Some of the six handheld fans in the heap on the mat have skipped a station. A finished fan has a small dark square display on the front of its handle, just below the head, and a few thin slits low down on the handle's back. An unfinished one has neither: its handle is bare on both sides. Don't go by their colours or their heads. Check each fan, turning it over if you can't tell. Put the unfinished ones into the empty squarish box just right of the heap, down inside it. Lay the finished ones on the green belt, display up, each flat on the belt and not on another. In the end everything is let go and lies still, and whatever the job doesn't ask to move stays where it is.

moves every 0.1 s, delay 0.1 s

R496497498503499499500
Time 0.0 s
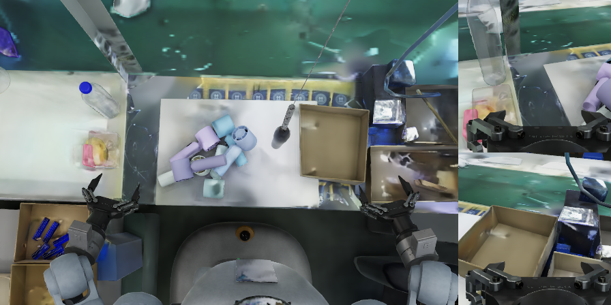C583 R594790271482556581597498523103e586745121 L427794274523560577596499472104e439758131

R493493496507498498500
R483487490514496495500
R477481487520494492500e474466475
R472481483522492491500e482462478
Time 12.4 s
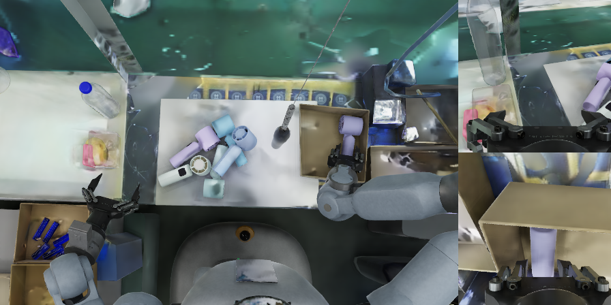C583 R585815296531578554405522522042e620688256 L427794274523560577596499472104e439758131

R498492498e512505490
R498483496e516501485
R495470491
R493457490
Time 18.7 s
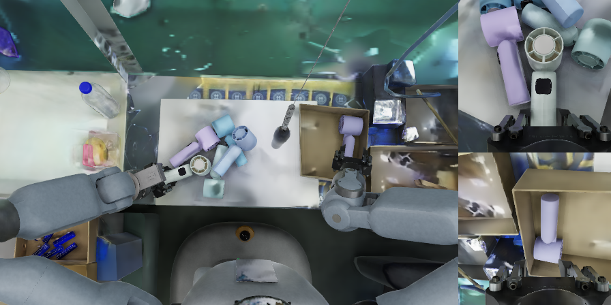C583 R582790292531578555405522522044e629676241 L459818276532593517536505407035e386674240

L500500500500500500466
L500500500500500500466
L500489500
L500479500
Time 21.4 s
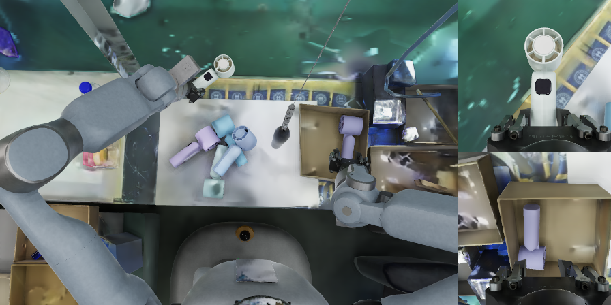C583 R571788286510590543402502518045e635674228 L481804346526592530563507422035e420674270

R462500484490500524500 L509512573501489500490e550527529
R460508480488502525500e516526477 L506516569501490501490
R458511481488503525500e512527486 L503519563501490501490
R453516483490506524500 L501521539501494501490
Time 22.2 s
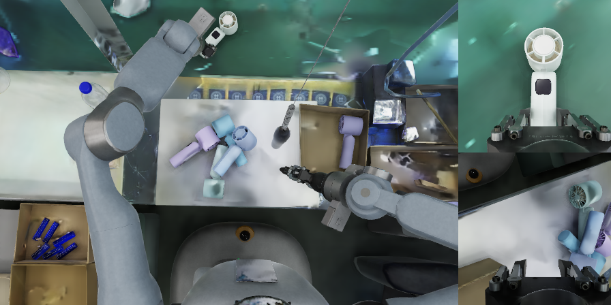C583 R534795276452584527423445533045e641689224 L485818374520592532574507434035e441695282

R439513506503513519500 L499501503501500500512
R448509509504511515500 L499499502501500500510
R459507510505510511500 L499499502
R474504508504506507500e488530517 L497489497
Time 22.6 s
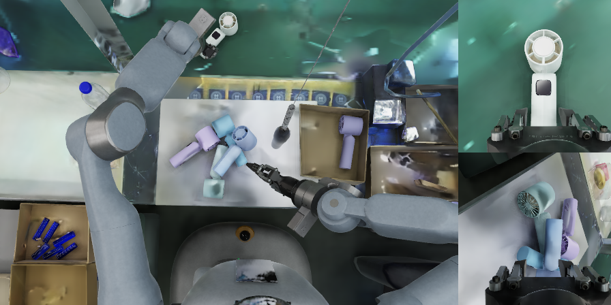C583 R510798281439566544448425541045e635703239 L486819375520592533574507434045e440694282

R484504503501503504500e495522506 L494479493
R495502504 L491465488
R498501501 L490458483
L493465485
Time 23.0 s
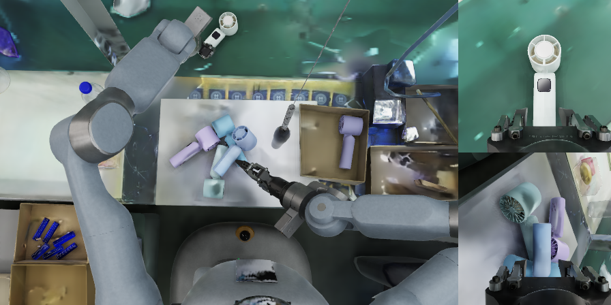C583 R506799281438564546452423542045e632709243 L483809372520592534574508434045e437687280

L495477489e498474492
L498493492e504486497
L499497498
L500501498
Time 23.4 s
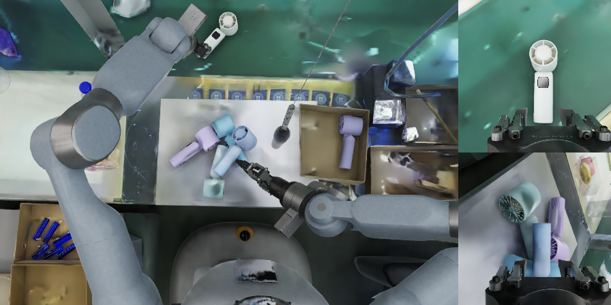C583 R506799281438564546452423542045e632710243 L481800369520592534575508434045e434677277

hold
hold
hold
hold
R491508507500500500512
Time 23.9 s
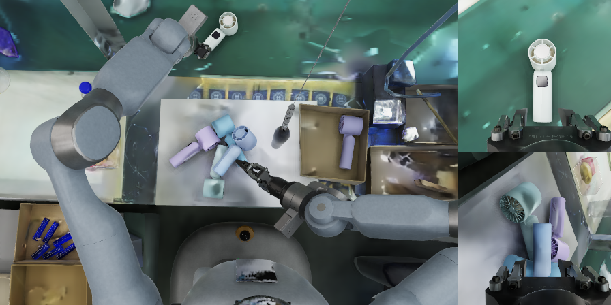C583 R506799281438564546452423542045e632710244 L481801368520592533574508434045e434677277

R482516513500499500512
R480520515500499500509
R483519515
R488515511e489520508
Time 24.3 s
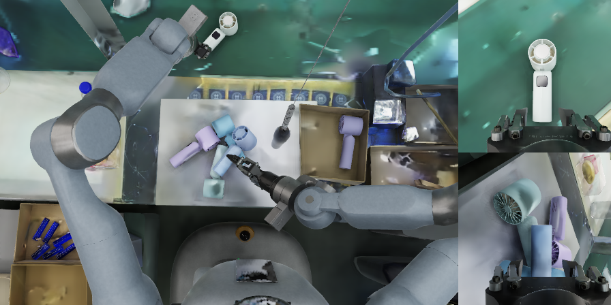C583 R499805286438564546452423541056e626714250 L481801368520592533574508434045e434677277

R491511508e494518502
R496506503500501500460
R498502500500500500460
R499500499500500500460
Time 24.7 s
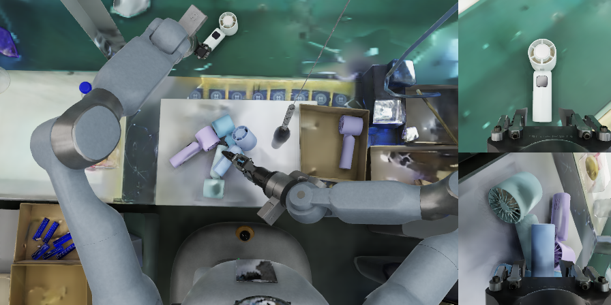C583 R496809289438564546452423541039e623719252 L481801368520592533574508434045e434677277

R499500499500500500470
R499500499500500500470
R499500499500500500470
R500492499
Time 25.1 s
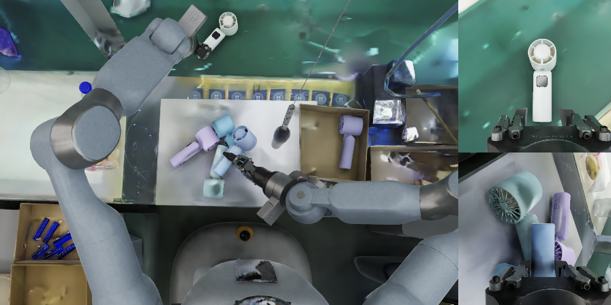C583 R496809289438564547452423541031e623719252 L481801368520592533574508434045e434677277

R500484499
R499471501
R499464502
R499469502e510493491
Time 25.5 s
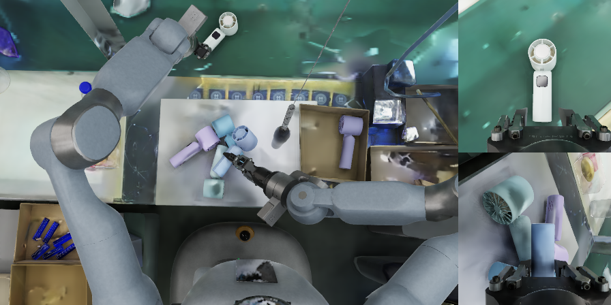C583 R497802288439564546451424542031e625716251 L481801368520592533574508434045e434677277

R499478502e508499491
R499489500
R499495499
hold
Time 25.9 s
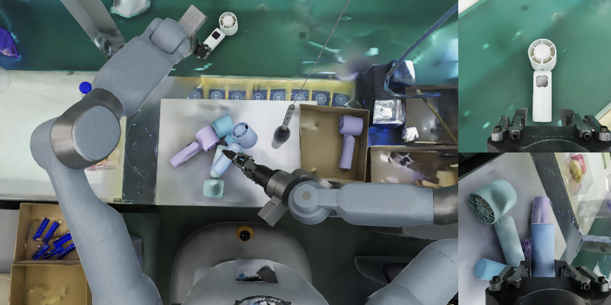C583 R496795288438564546452423542031e627715249 L481801368520592533574508434045e434677277

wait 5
R501500494501496501490
R503502486502493502490
R510508468506486504490
R513511453509480507490
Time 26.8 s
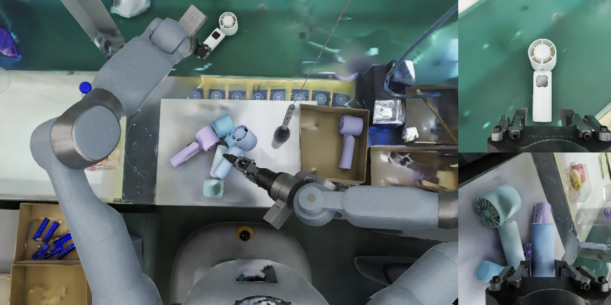C583 R497795284433560543451420534031e630714244 L481801368520592533574508434045e435677277

R521518441509479506490e529502453 Le507497501
R524517439511479505490e526503452 Le508496501
R531517439511481503490
R535515442512483501490
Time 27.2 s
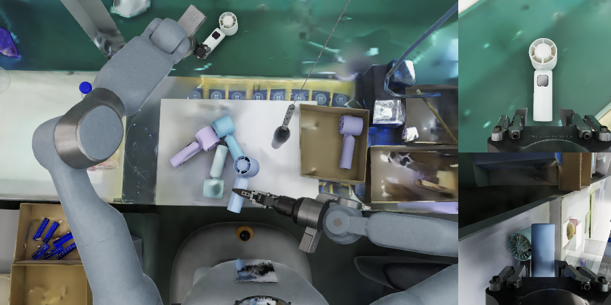C583 R504799261416547528452412503031e641713226 L481801368520592533575508434045e436676277

R547510455511487498490
R556506466509489496490
R561497497509494492490
R562492519508497489490e505480427
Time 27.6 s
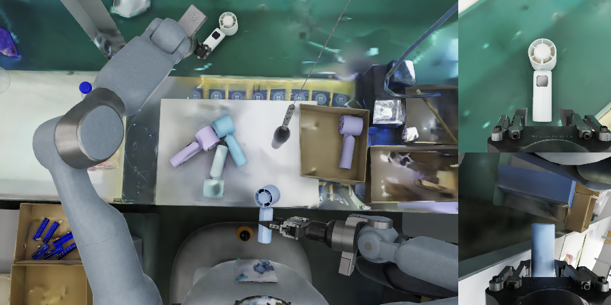C583 R523802243413546517451415480031e647706204 L481801368520592533574508434045e436676277

R556485540506499485490
R551486547504501481490
R542482556502503478490
R536482557500505476490
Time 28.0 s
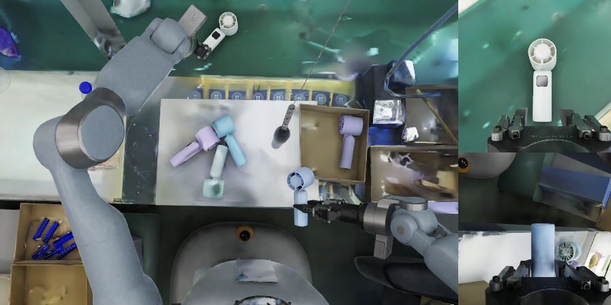C583 R546798257427565519432431475031e648701185 L481801368520592533574508434045e436676277

R527483557498505475490
R522486556496506474490 Le505498501
R516490556495506473490 Le506498501
R514494556494507473490
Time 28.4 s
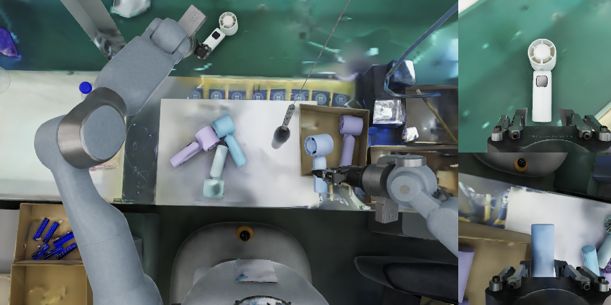C583 R559793281462591518407464488031e646701206 L481801368520592533574508434045e437675277

R505511547494506476490e474503589
R499527539494507479490e465510582
R496543516494504489490 L497500487499500500500
R500547506498501496490 L495500474498501500500
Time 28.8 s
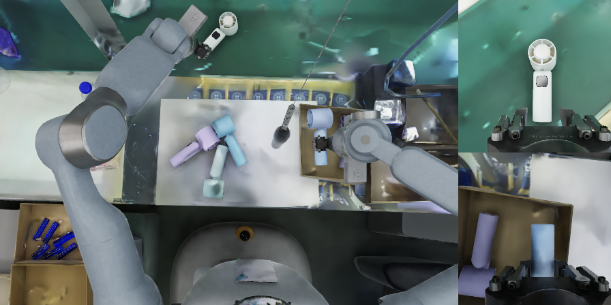C583 R559799295488598513401489497031e639702233 L481801368520592533574508433045e437674277

R505542499 L490501454496502500500
R501532497 L488501441494503499500
R500520500 L487502434493504498506
R501516499 L488502433493504497506
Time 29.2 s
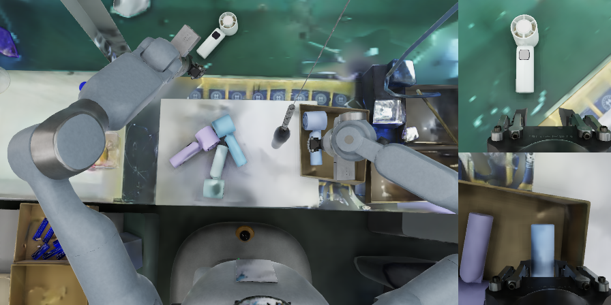C583 R559814296491599512400491497031e635707238 L477800350522594528572503431046e429667271

R500508500500501500514 L489502432492505495508
R501503500500501500514 L489502432491506494505e478484479
R501500501500500500513 L488503434489507493500e479488480
R501500500500500500505 L489503434489508492500
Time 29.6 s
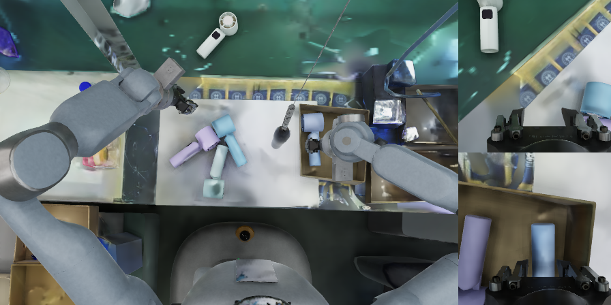C583 R559816296490599512400491498042e635708239 L472801324531594515566490426054e418661263

R502491500 L489504441489507491500
R502483500 L492505443489507491500
R501466500 L494505461493505494500
R501455499 L497504473495503496500
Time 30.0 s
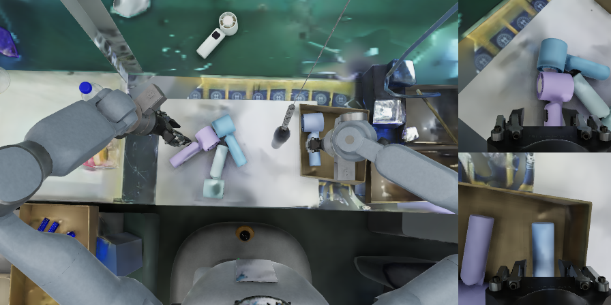C583 R560812295491599511400491498044e636706238 L468802301542591497556472422054e409661257

R500451501 L500501487498501498500
R500455500 L499501496
R501468500
R501479501
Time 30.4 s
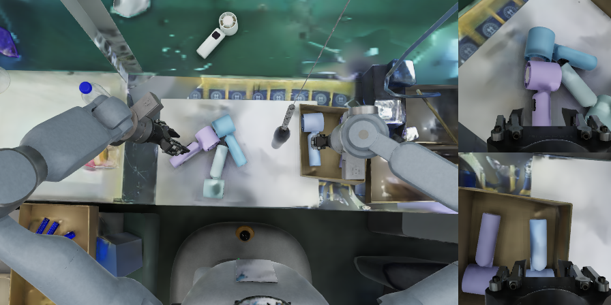C583 R560794295490599512400491498044e638700234 L468803296544590494553469421054e407662256

R501491499
R500496500
hold
hold
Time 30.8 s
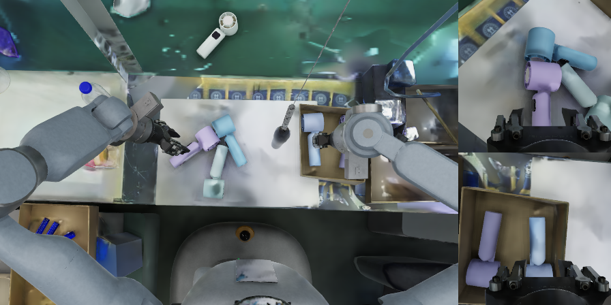C583 R560790295490599512400491498044e638699233 L468803297544590494553468422054e407662256

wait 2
L503506501496500497494
L506513503492501494494
L509522503493501496495
L512526503497500498500
L514522498
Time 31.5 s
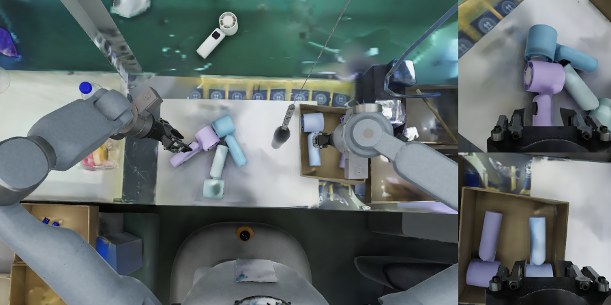C583 R560790295491599512400491498044e638698233 L470809297549586487551460424049e409668261

L511519497
L509513498
L507510498
L504505499500501500460
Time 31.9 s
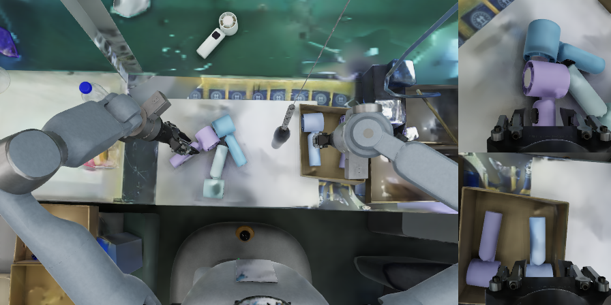C583 R560790295491599512400491498044e638698233 L474816296549586486551459425049e411674265

L503501500500501500460
L502500500500500500462
L501500501500500500468
L501500501500500500468
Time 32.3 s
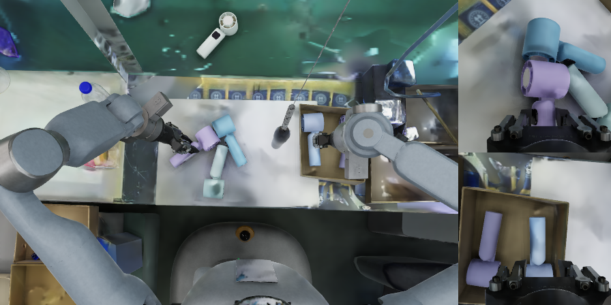C583 R560790295491599512400491498044e638698233 L475816296549586486551458425033e412674266

L501500501500500500468
L501491501
L501482500
L501469500
L500463497
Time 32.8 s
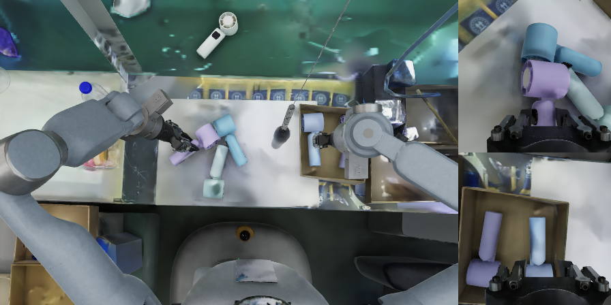C583 R560790295491599512400491498044e638698233 L475812297549586486551459424033e411671264

L501469498
L501478497
L500490496
L500496497
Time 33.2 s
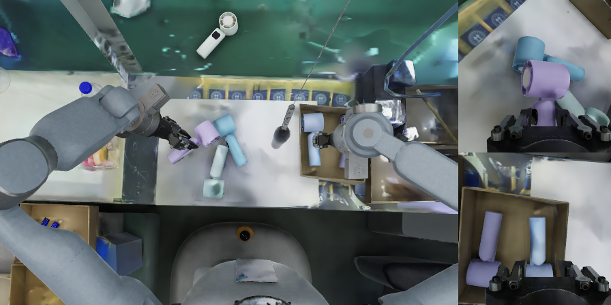C583 R560790295491599512400491498044e638698233 L475801297549586486551459424033e410664260

L500499497
L500499497
L500499497
L500499497
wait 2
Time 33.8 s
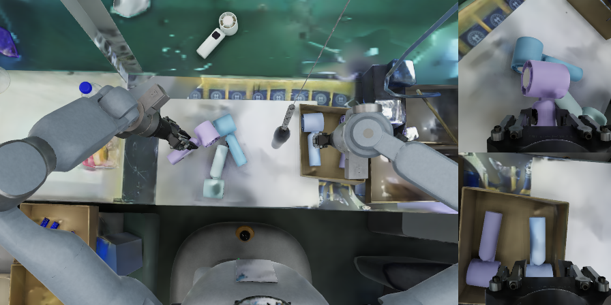C583 R560790295491599512400491498044e638698233 L475801296549586486551459424033e410663259

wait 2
L500494514505500504490
L500488528511500507490
L502483548518501511490
L502484559521501514490
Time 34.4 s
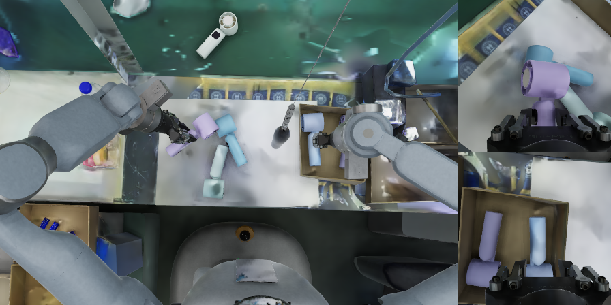C583 R560790295491599512400491498044e638698233 L474798304543590496554470421033e412660259

L501487565523501515490
L499492565523501515490
Re499493502 L497497565524501514490
Re499493502 L497500565525501514490
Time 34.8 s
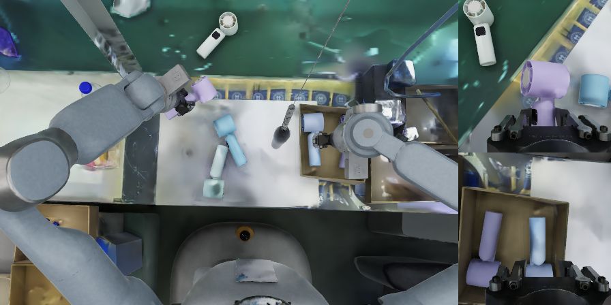C583 R560790295491599512400491498044e638698233 L473794330523594526556509418033e422655261

L493506562524501514490
L493508561524502513490
R497501487500502499500 L489511561525501513490
R493500475500505498500 L487513559525500512490
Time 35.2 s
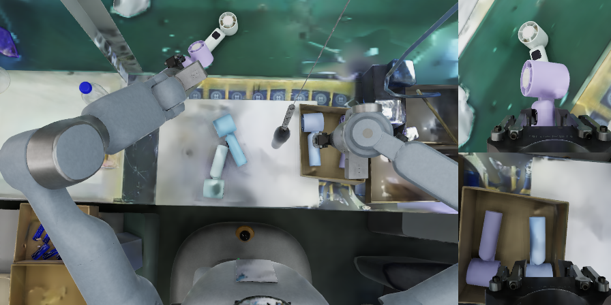C583 R560790294491599512400491499044e638697234 L470796356506581558549548427033e433662270

R479500460501506498505 L484518555525500512490e510554526
R469502453502508498505 L482520554525500512490e506564524
R453507458502507499508 L482526543522500510490
R444512470502506500506 L486527536521500509490
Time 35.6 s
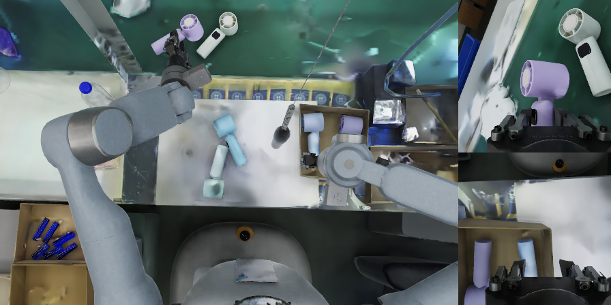C583 R551791281496599516401494511048e635697237 L463803377495556583539578450033e438682279

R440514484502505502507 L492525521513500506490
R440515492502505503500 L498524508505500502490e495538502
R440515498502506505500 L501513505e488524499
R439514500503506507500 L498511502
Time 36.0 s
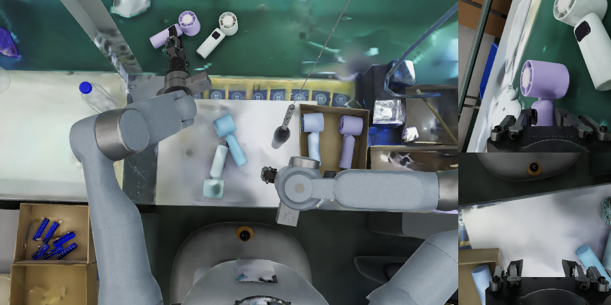C583 R527796275494598519403490520055e620702257 L461813384492543590533586462033e441700283

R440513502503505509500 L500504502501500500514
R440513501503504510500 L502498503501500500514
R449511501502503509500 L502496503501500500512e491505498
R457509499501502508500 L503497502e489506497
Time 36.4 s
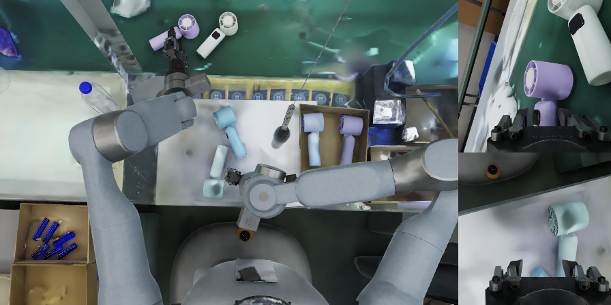C583 R502801275483596524406477526056e604711268 L460815384491543590533586462043e439704282

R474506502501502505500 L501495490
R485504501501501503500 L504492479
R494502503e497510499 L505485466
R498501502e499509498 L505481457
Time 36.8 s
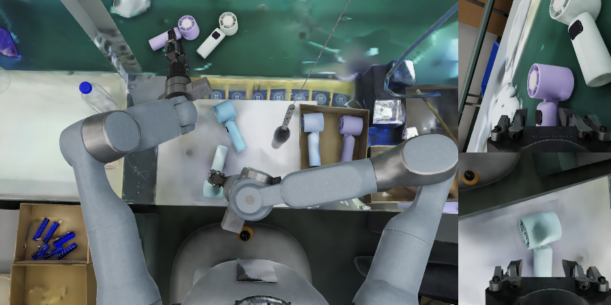C583 R492803274477594525409470528056e598716271 L461812379491542590533587463045e435702282

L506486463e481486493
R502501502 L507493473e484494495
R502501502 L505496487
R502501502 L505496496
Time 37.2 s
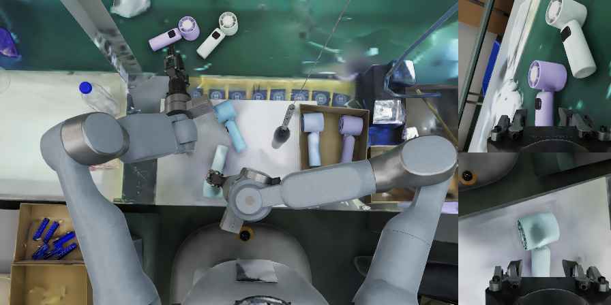C583 R492803274476594525409470528056e598718270 L461807367491543590533587462045e430696280

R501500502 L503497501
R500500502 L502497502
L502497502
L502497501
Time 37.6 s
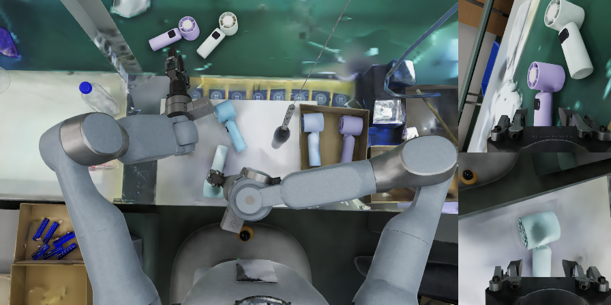C583 R492803275477594525409470528056e598718270 L462807366491543590533586462045e430696280

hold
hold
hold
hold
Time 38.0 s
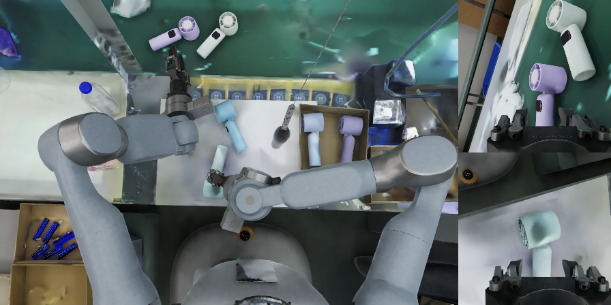C583 R492803275477594525409470528056e597719270 L462806366491542590533587463045e429696280

hold
R497513503
R493526506
R494532505
R494529506e494527495
R496522505e497526494
